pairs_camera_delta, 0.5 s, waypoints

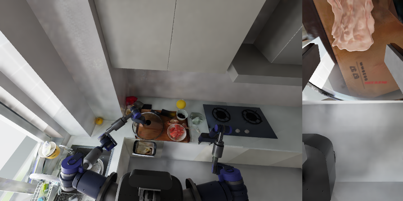R 504 408 1209, -1 64 77, 100 6 -5, 90. L -114 257 1367, 14 59 79, 93 21 -32, 60. Camera 1311, 1 -64 -77

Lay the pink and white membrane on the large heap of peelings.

R: position x=+1 y=-2 z=+1 rotation rx=+0.0 ry=+0.0 rz=+0.0 | L: position x=+1 y=+3 z=+4 rotation rx=+0.1 ry=+0.0 rz=+0.2 grip=+1
